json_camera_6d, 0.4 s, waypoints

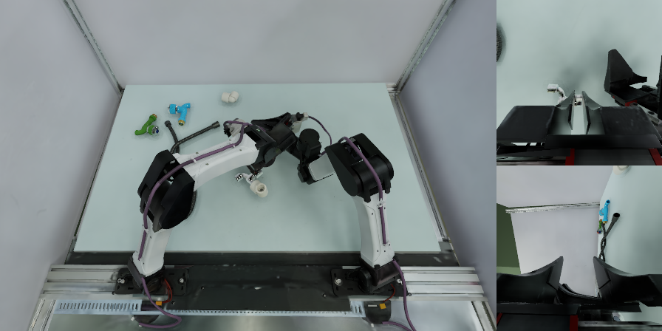R 22 -119 915, -76 -59 28, -7 51 86, 65. L 12 -13 901, -27 -8 96, 75 -64 16, 14. Camera 853, -2 -51 -86
{"right": {"position": [0.022, -0.119, 0.915], "rotation": [0.648, -0.631, 0.426, -0.073, 0.505, 0.860], "gripper": 0.065}, "left": {"position": [0.012, -0.013, 0.901], "rotation": [-0.598, -0.765, -0.239, 0.754, -0.638, 0.159], "gripper": 0.014}}

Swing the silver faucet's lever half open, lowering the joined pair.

{"right": {"position": [0.022, -0.119, 0.915], "rotation": [0.648, -0.631, 0.426, -0.073, 0.505, 0.860], "gripper": 0.065}, "left": {"position": [-0.008, 0.009, 0.917], "rotation": [-0.531, -0.809, -0.252, 0.769, -0.585, 0.258], "gripper": 0.000}}
